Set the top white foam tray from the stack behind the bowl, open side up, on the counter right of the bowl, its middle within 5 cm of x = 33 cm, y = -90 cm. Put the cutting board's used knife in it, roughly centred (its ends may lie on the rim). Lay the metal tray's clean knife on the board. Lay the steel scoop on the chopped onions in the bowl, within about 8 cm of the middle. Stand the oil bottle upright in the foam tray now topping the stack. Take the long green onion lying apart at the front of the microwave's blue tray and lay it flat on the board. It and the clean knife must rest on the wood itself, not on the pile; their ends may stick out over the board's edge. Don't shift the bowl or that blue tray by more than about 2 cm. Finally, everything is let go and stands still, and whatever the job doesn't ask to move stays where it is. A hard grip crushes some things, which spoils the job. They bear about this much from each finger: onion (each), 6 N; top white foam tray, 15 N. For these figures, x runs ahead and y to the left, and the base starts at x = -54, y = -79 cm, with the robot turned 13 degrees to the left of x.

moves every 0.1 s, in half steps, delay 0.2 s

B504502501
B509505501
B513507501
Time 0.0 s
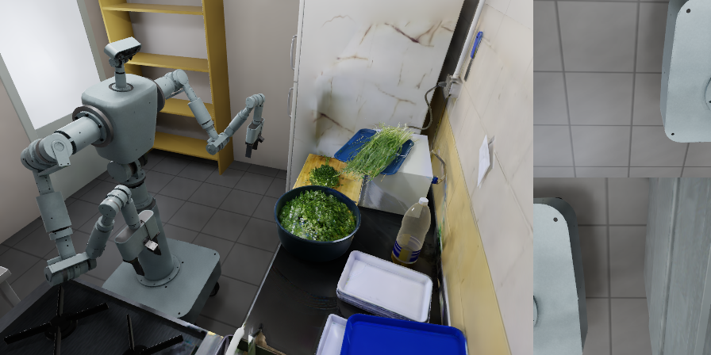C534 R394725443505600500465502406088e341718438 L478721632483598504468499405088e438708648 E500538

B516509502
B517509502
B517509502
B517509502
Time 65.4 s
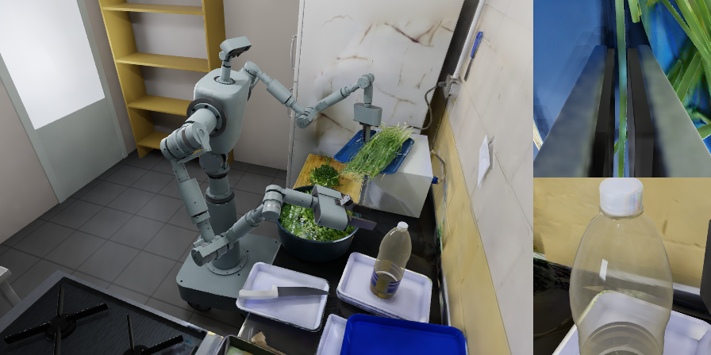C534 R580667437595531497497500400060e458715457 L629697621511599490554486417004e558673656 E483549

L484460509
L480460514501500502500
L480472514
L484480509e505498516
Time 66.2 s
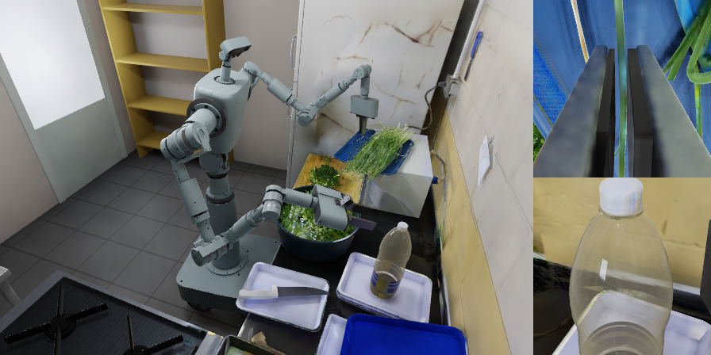C534 R580667437595531497497500400060e458715457 L623687625509599490554487417004e559670658 E483549

L484498509
L468498517499500498500
L445504528500500496500
L426510539500500496500
L412532543497502499500
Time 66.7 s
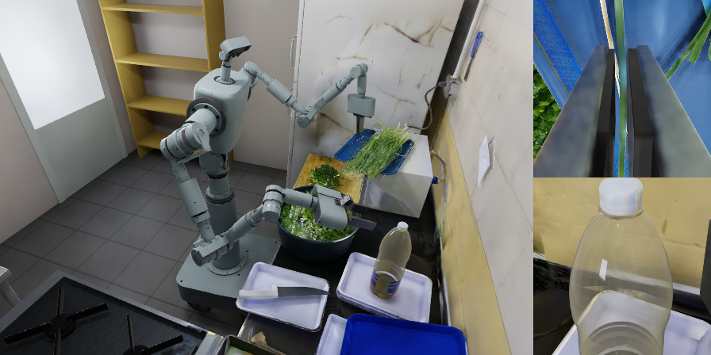C534 R580667437595531497497500400060e458715457 L618687627510599490554486417004e557674658 E483549

L403552543
L409576535496500505500
L421592528495498508500
L431602520498496508500
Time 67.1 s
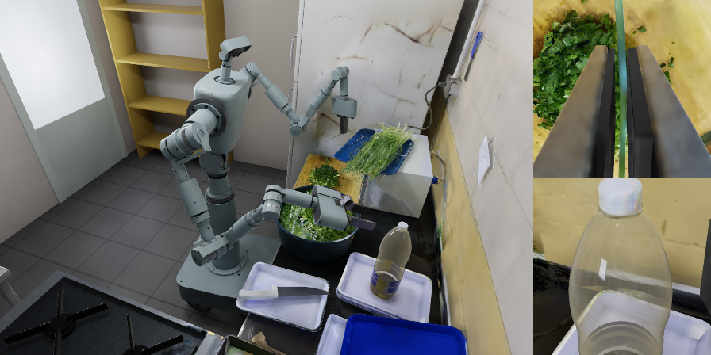C534 R580667437595531497497500400060e458715457 L600694635511599488553485417004e548690661 E483549

L435608515499494510500
L435608515503488512500
L431604517505484513500
L428598515509480511500
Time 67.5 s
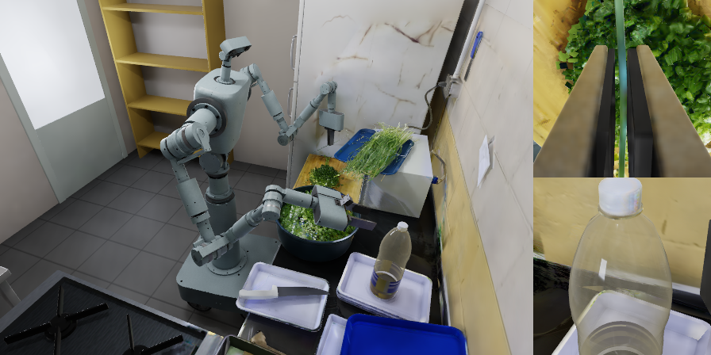C534 R580667437595531497497500400060e458715457 L585715640505599487558487419004e532706665 E483549

L426594516513474511500
L429586514515474510500
L435580513516476507500
L454568509512482505500
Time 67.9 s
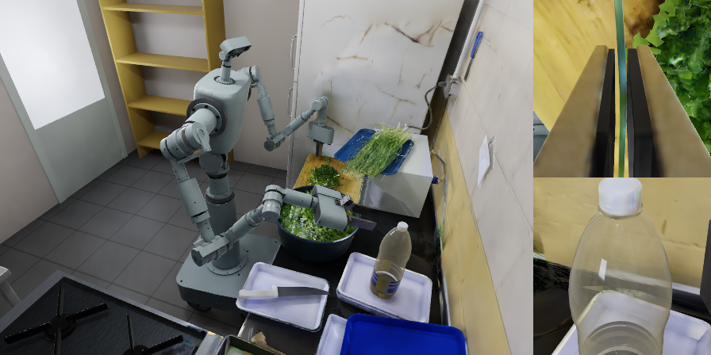C534 R580667437595531497497500400060e458715457 L571735644499600496571498430004e515718668 E483549

L469560507506490503500
L483546503503494501500
L492538502
L496528500e490504518
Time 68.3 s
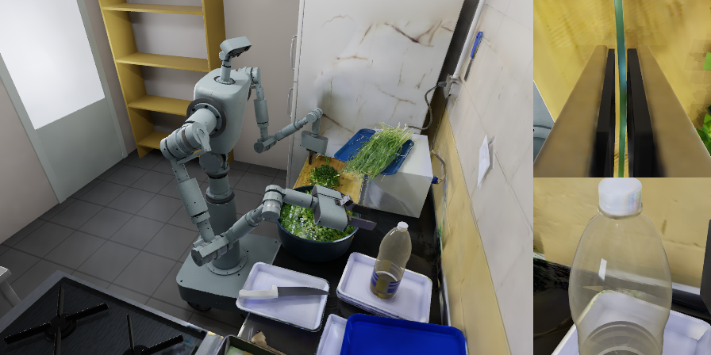C534 R580667437595531497497500400060e458715457 L564747645497600502579504438004e504723670 E483549

L497520502e496502516
L498510501
L500504500
hold
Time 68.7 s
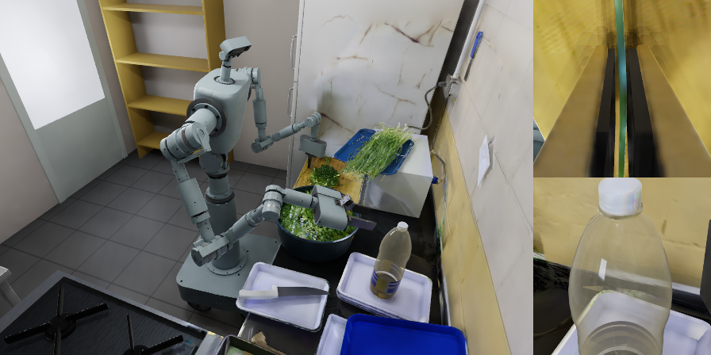C534 R580667437595531497497500400060e458715457 L562753645497600502580504440004e500724672 E483549

hold
hold
L500500500501500502517
L500500500501500502517
L500500500500500500505
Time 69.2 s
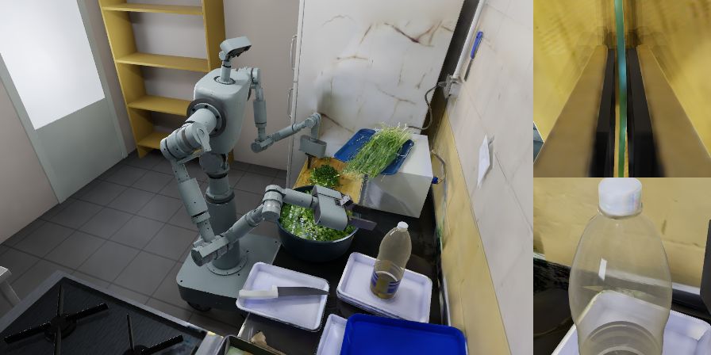C534 R580667437595531497497500400060e458715457 L562754645497600503579504439009e500724672 E483549

hold
hold
hold
L504484500498504501500
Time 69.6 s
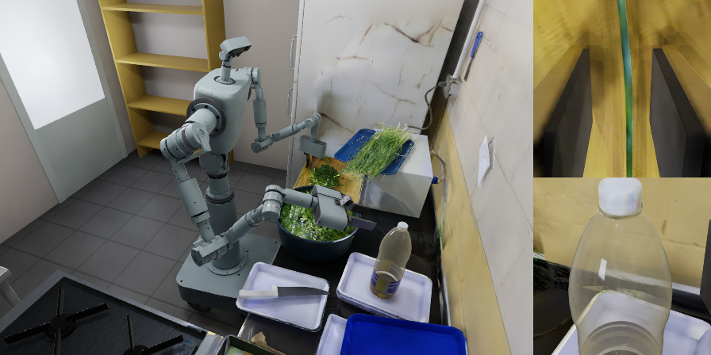C534 R580667437595531497497500400060e458715457 L562754645496600503579505439021e500724672 E483549

L506468499496506500500
L520452498488518500500
L528444497482530501500
L534448499480530502500
L535456500479530501500
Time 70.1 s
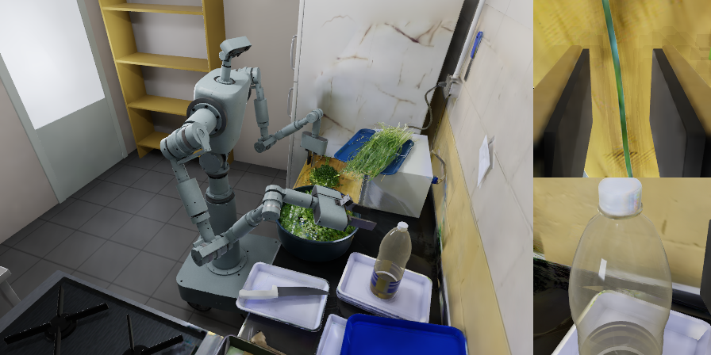C534 R580667437595531497497500400060e458715457 L564747645495600497572502431021e505723672 E483549

L528466500484526500500
L522474501488518500500
L516482500490514499500
L512488500492510498500
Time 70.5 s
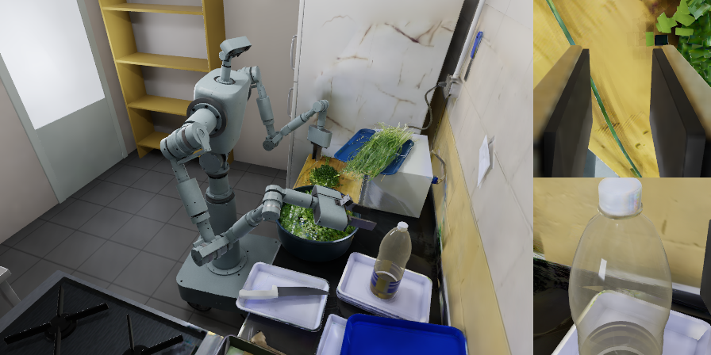C534 R580667437595531497497500400060e458715457 L570739644492599486558493419021e514719674 E483549

L507494500497506499500
Le501498490
Le498500489
hold
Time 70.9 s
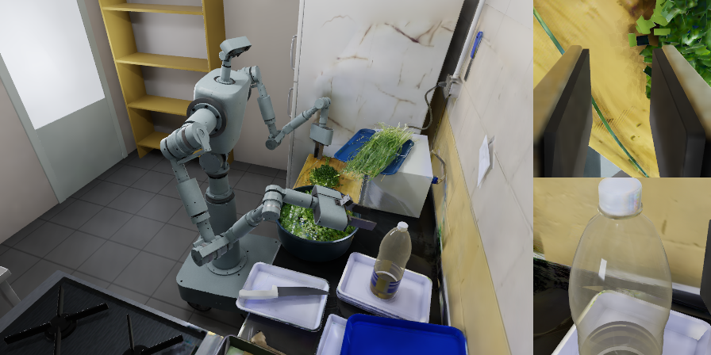C534 R580667437595531497497500400060e458715457 L572736645492598482551489415021e516718675 E483549

hold
hold
hold
hold
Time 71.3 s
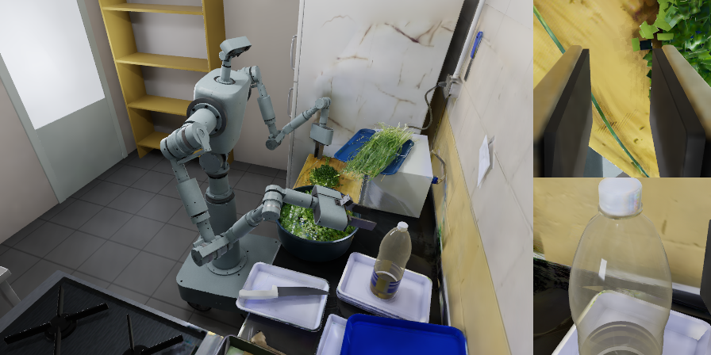C534 R580667437595531497497500400060e458715457 L572736645492598483551489415021e517718675 E483549

hold
hold
hold
hold
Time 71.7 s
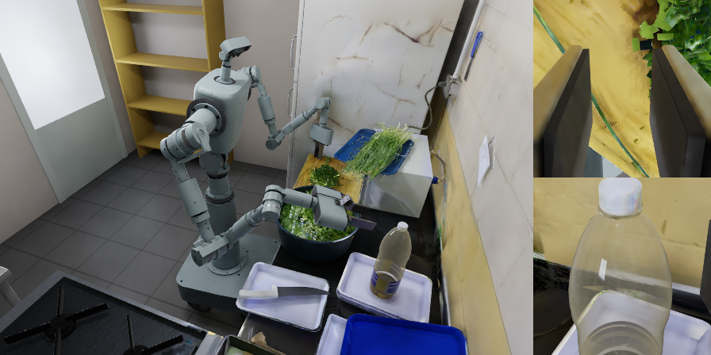C534 R580667437595531497497500400060e458715457 L572736645492598483551489415021e517718675 E483549

hold
hold
hold
hold
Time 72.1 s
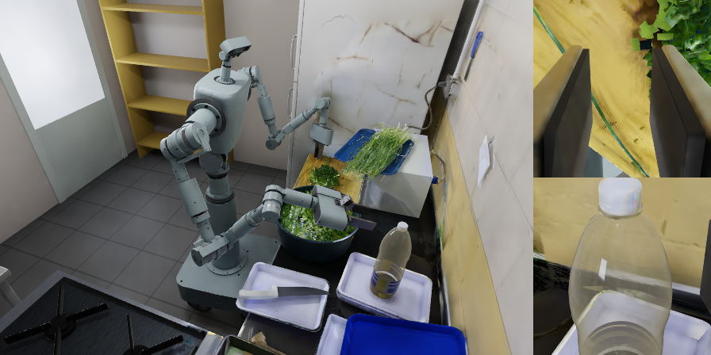C534 R580667437595531497497500400060e458715457 L572736645492598483551489415021e517718675 E483549

hold
hold
hold
hold
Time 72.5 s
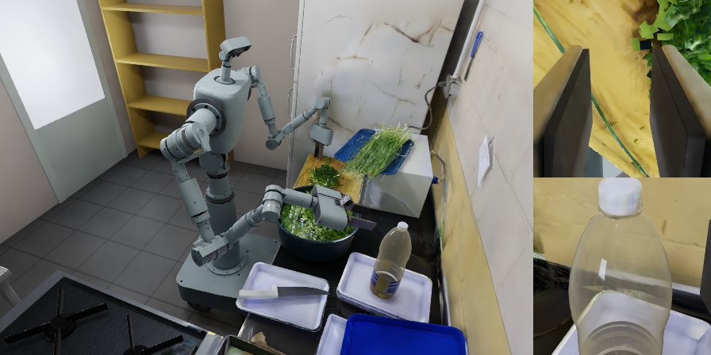C534 R580667437595531497497500400060e458715457 L572736645492598483551489415021e517718675 E483549

done
